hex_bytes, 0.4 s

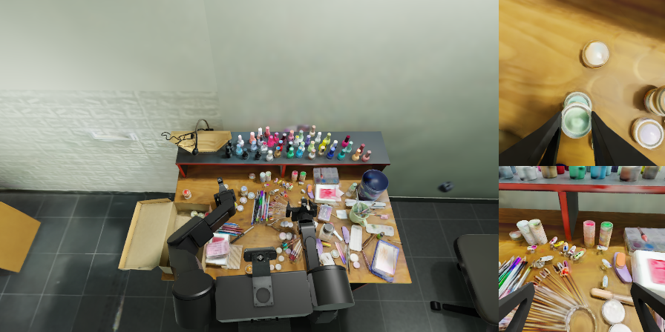R 216 1279 571, -7 37 93, 100 1 7, 99. L -160 1349 634, -16 89 44, 95 1 32, 30. Camera 1403, -2 85 52, 100 2 0

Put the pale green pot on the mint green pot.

8008008008008008000217D87F68718057FC7FED2E
